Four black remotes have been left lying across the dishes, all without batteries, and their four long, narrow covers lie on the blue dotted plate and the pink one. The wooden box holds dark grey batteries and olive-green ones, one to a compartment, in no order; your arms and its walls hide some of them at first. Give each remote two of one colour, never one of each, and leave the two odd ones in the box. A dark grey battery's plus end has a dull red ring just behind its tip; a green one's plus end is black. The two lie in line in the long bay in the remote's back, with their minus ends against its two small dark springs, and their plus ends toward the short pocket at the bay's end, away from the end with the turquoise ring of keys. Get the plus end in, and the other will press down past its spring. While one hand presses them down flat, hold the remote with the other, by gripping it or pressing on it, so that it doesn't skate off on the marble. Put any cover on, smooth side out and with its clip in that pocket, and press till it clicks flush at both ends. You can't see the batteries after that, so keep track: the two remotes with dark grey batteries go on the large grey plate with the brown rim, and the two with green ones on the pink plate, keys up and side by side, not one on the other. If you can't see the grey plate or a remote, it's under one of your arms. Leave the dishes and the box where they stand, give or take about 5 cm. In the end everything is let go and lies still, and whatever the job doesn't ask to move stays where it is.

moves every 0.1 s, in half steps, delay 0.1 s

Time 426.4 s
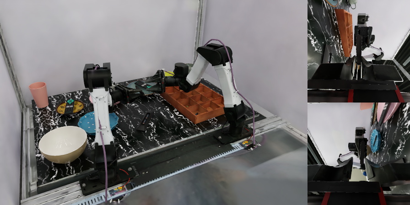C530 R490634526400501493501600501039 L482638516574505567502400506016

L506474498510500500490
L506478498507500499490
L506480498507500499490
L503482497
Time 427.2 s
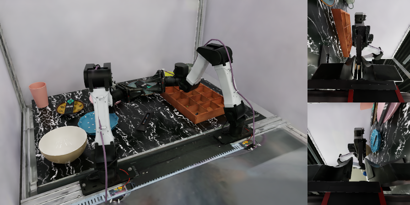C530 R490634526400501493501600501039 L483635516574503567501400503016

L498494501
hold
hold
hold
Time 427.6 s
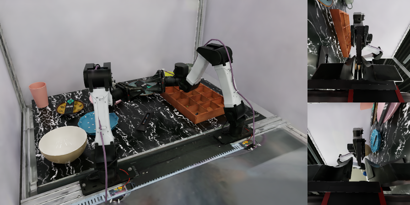C530 R490634526400501493501600501039 L483635516574502567501400502016

R492500496
R487500493
R480500491
R474498487
R469498484
R469496484
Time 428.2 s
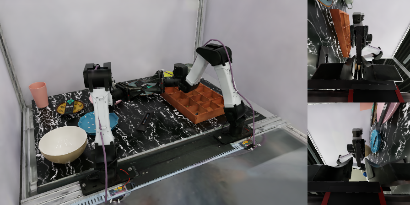C530 R488635525400502493501600500039 L483635516574502567501400502016

R470494488
R471490493
R472488494
R472488497
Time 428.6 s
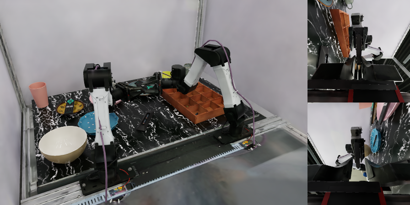C530 R486635523400502494502600500039 L483635516574502567501400502016

R471486496
R470486498
R476484499
R480484501
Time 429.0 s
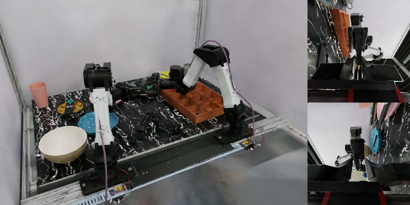C530 R484636522400502494502600500039 L483635516574502567501400502016

R484484503
R484486503
R486484501
R486484501
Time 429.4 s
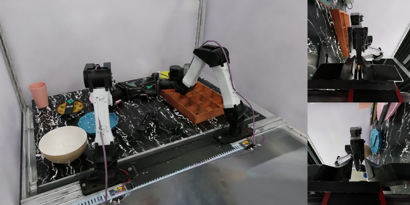C530 R483635522400502494502600500039 L483635516574502567501400502016

R487486500
R493492501
hold
hold
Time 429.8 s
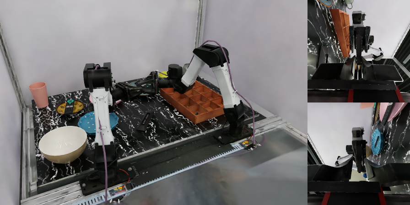C530 R482634522400501493501600501039 L483634516574502567501400502016

hold
hold
hold
R500500500503500500466
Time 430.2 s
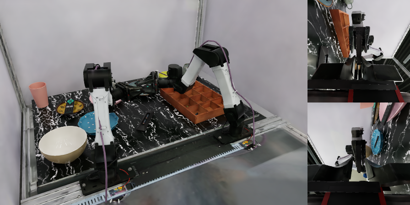C530 R482634522400501493501600501039 L483634516574502567501400502016

R500500500503500500466
R500498500501500502477
R500500500501500502490
R500500500501500502490
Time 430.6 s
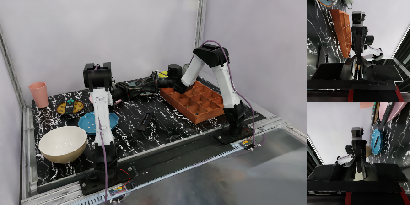C530 R482634522400501493501600501016 L483635516574502567501400502016

R500500500501500502490
hold
hold
hold
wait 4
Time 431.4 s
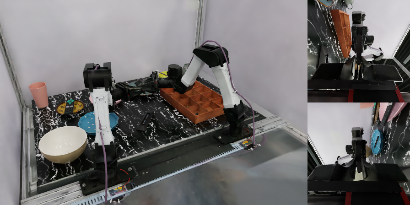C530 R482634522400501493501600501016 L483635516574502567502400502016

L502500499500500500522
L502500499500500500522
L500500500500500500520
R500496500
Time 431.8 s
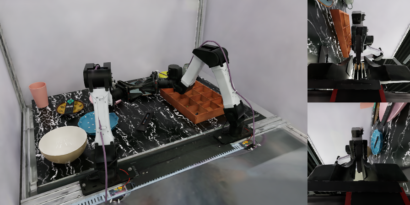C530 R482635522400501493501600502016 L483635516574502567501400502037

R502494499
R502494499
R502494499
R500494500 L480500488
R500496500 L460500479
R502496499 L445500470
R500496500 L433500462
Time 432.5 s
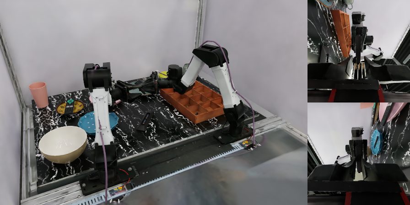C530 R482635522400501493501600502016 L479635516573502568501400502038

R500496500 L448506452506508513500
R500496500 L467510447513516528500
R502504493500506484490 L479512445518522542500
R506514488502512470490 L480520444522524549500
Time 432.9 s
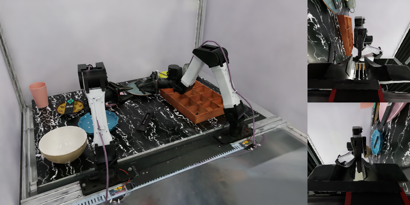C530 R482635522400502494501600502016 L471635512574506567509400499038

R508522481502516455490 L476528448520524550524
R513532474503518446490 L474534452520524550524
R517556473499520439490 L474538449519526552517
R521580475496522431490 L477538444518526550500
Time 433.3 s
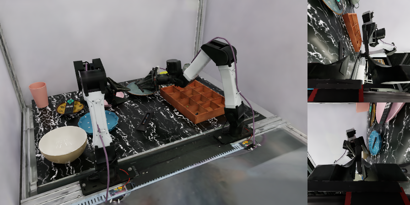C530 R481632519402520503520598506016 L465638508576521562537408485061

R525588477496524428490 L478536438518526550500
R525580480497524430490 L478534435518526547500
R525562483501522435490 L477534436518526547500
R524548485502522436490 L474532439519524549500
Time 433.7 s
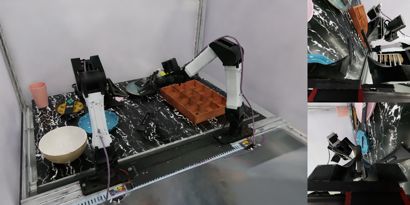C530 R482640515411545511545589502016 L462642503576532557553419474061

R529546484502522436490 L474528439520524550500
R532548482502522436490 L473526442520524550500
R536550481501522435490 L472520446520524550500
R539550481503524433490 L470518450522522552500
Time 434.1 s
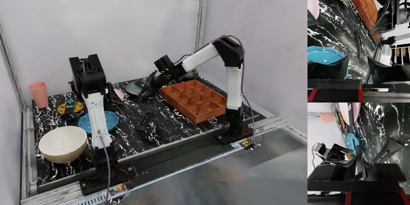C530 R482644512427565520566575499016 L457647497572545553567436462061

R540552483503524433490 L468518451522522552500
R542560482500526430490 L468518451522522552500
R547576482498528427490 L468524448519522549500
R553580483496530426490 L470532444516522549500
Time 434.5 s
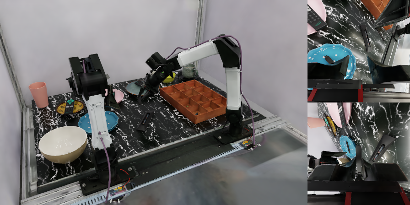C530 R482645509446579528582557496016 L452648493563556553577462448061

R556576483498530427490 L472538440514520546500
R559568483500530428490 L472536440515520547500
R559564483500530428490 L470534444515520547500
R561562484502530426490 L470532450516522549500
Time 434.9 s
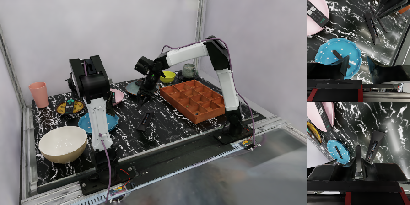C530 R482652506474591533594532486016 L447652486552566553578488439061

R564566490502528426490 L477526465511516535500
R569568493502526429490 L485520476508512522500
R570556497501522440490 L493516485503508510500
R568548499501516453490 L499514486
